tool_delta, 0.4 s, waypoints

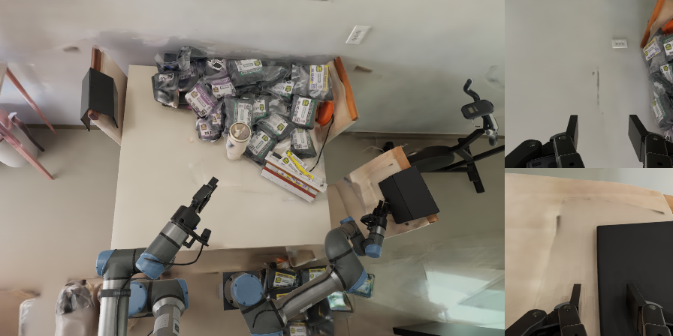R 997 1466 469, 39 6 92, 13 -99 1, 42. L 38 915 321, 55 0 84, 0 100 0, 48. Camera 1494, 16 91 38, 98 -17 0

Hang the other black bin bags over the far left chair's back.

R501505500500500500458 L500500500500500500501
